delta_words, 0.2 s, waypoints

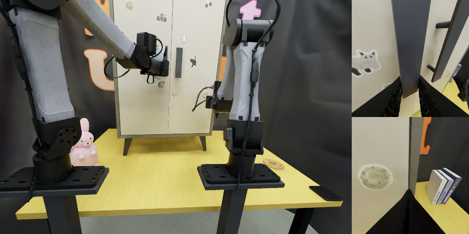R 223 108 781, 15 8 99, 99 -2 -15, 0. L -59 -41 723, 29 7 95, 96 0 -29, 29. Camera 447, 1 26 97, 100 -5 0

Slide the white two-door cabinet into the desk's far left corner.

R right 28 up 17 near 8 tipaway 3 cw 7 L close 29
